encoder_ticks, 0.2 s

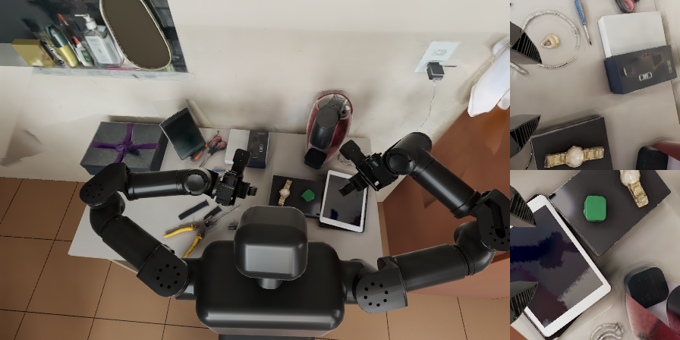R joints -122 -76 106 -119 -120 81 -17, 365 -290 175, 20 17 -97, 64 -77 0, 59. L joints -101 57 -97 -140 149 23 74, 362 89 169, 44 -16 -88, -35 -94 0, 57. Camera -119 14 1174, 48 3 -88, 3 -100 -2
656,1185,3255,689,688,2969,1849,59,902,2693,945,458,3740,2306,2891,57

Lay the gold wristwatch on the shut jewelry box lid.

656,1185,3255,689,688,2969,1849,60,900,2700,946,455,3742,2311,2888,58
